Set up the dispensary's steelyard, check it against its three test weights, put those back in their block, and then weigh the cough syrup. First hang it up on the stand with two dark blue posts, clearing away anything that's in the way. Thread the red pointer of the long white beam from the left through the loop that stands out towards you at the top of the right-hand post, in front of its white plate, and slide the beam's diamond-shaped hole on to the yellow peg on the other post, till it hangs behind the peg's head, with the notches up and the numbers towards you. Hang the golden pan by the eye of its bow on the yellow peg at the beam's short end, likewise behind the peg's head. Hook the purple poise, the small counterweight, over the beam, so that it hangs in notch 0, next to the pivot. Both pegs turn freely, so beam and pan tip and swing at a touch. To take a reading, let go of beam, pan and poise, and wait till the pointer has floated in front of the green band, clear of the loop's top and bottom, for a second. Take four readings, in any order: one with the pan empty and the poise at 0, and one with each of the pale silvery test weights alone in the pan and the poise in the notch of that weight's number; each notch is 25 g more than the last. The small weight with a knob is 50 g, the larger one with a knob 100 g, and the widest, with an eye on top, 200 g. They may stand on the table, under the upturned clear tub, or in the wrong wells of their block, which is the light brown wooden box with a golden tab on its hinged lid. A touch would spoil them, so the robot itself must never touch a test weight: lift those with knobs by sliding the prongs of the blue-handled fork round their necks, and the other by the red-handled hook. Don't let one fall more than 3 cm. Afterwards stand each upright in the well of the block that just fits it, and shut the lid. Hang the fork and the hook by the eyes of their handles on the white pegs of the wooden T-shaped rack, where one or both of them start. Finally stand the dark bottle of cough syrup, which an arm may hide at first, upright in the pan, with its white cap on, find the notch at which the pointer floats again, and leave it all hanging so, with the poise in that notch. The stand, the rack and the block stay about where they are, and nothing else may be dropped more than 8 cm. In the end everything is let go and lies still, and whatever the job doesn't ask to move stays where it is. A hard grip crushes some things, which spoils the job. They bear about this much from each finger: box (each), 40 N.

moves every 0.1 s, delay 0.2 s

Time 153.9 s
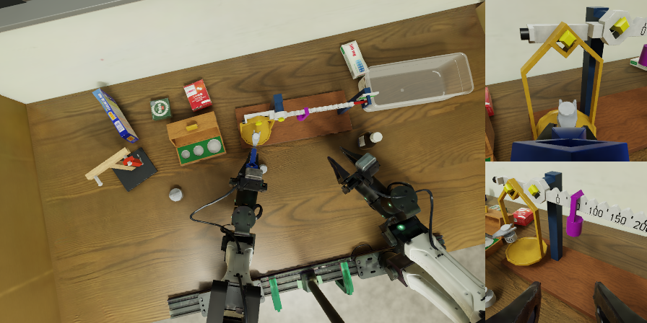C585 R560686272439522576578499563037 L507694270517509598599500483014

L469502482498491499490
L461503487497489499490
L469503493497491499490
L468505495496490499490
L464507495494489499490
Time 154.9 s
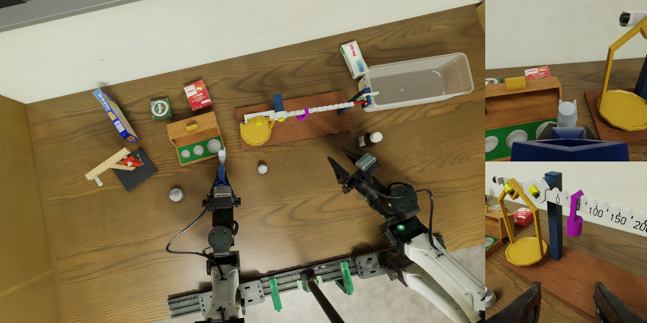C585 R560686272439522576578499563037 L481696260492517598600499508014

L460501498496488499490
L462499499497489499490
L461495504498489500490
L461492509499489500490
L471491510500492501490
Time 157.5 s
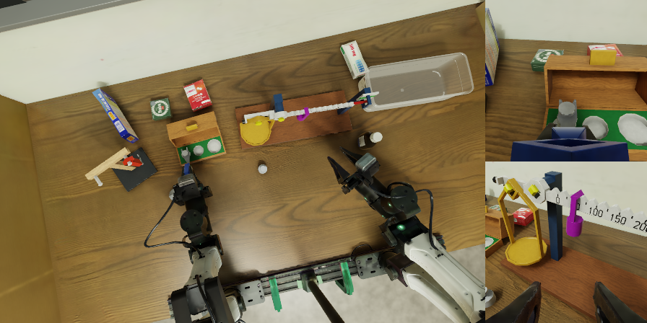C585 R560686272439522576578499563037 L458707265472527592595499530014

hold
hold
hold
hold
hold
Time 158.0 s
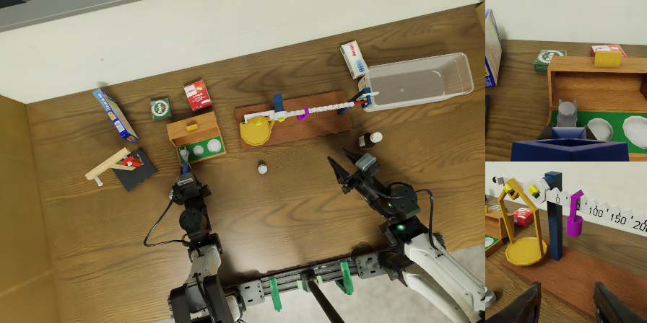C585 R560686272439522576578499563037 L457707265470527592595500531014

L500502500
L500504499499500499490
L500504499
L500502499
L501502499
L501502499
L501502499
hold
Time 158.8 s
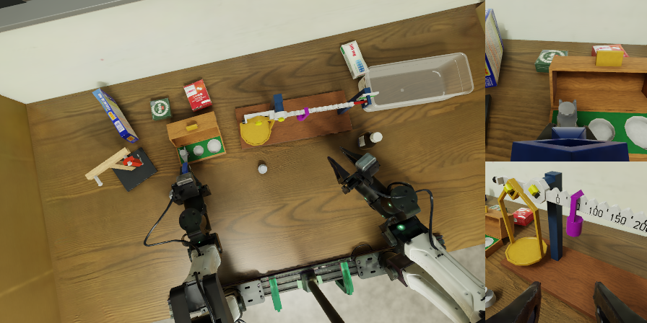C585 R560686272439522576578499563037 L457708265470527591595500531014

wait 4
L502500500
L504500501
L503500501
L503500501
L502500500
hold
hold
L502500500
hold
L502501500
L502501500
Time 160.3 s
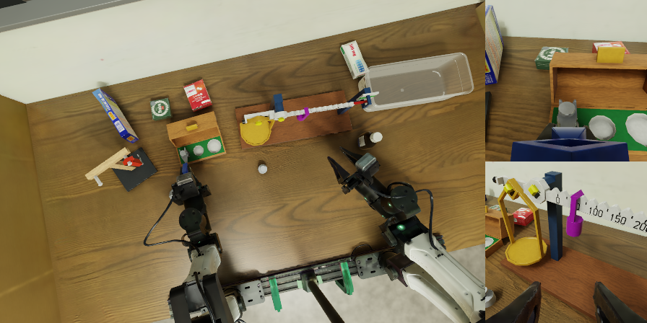C585 R560686272439522576578499563037 L456708265470528591595500531014

L502501500
L501502499
L501502499
L501502499
L501502499
L501506499498501500490
L500510498
L500509498
L501510498497501499490
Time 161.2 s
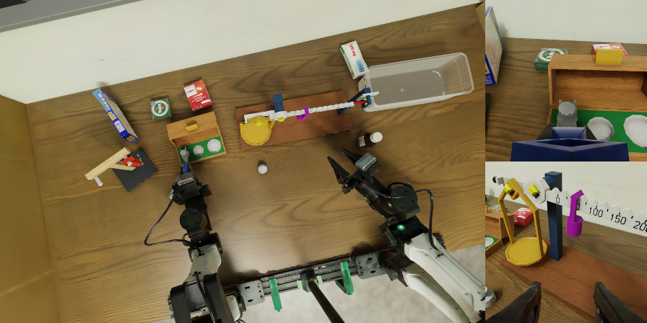C585 R560686272439522576578499563037 L457709265470528591595500531014

L501510497496500499490
L500511497496500499490
L501513496496501499490
L501513495496501499490
L501512495496501499490
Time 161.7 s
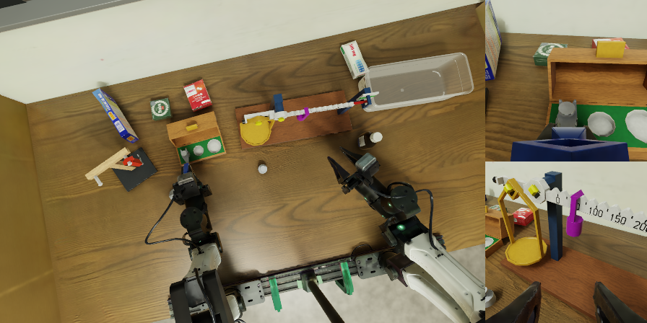C585 R560686272439522576578499563037 L457711265470530591595500531014

L501509495497500499490
L501509495
L501509495
L501509495497501499490
L501509495497501499490
L501508495497501499490
L501508496
L502507496
L502506497
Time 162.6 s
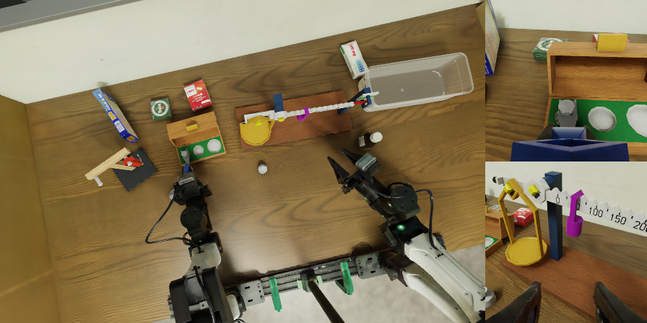C585 R560686272439522576578499563037 L457712264470531590595500531014

L502503498
L501501500
hold
hold
L502497496
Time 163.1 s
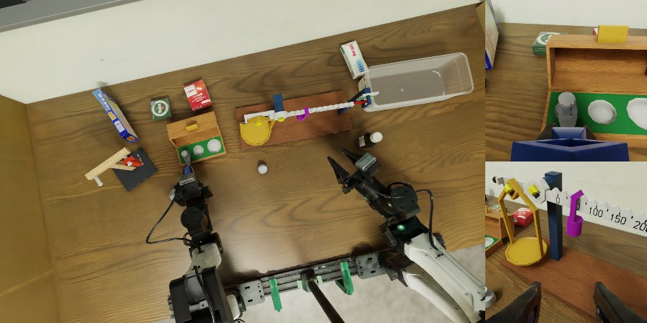C585 R560686272439522576578499563037 L457714264471533590595500531014

L504494492
L504494488
L503494487500500500490
L500494490
L499496491
L498498491
L499500490
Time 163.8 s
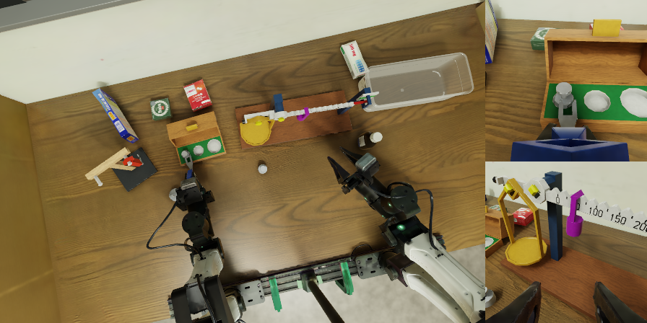C585 R560686272439522576578499563037 L459713260472534590595499530014

L498500492
L497496496
L496495499
L496495499
L496495499
